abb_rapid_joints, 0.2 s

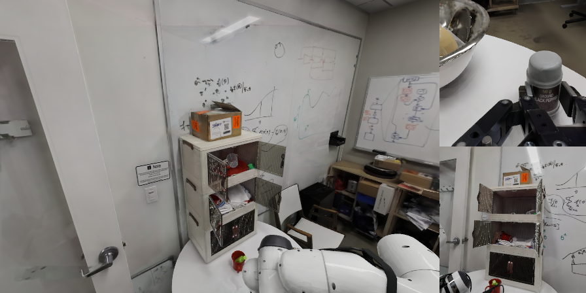R joints 43 101 -30 -96 -12 143 -29, 339 -188 37, -23 -87 -44, -97 24 3, 33. Camera -21 505 1105, 84 -44 -31, -47 -88 -2
MoveAbsJ [43.2,101.0,-29.5,-96.3,-11.8,142.7,-29.2], vmax, fine, tool0;
g_MoveTo 33.4;

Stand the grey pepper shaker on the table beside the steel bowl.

MoveAbsJ [41.2,101.0,-28.9,-93.9,-13.1,139.5,-26.2], vmax, fine, tool0;
g_MoveTo 55.7;
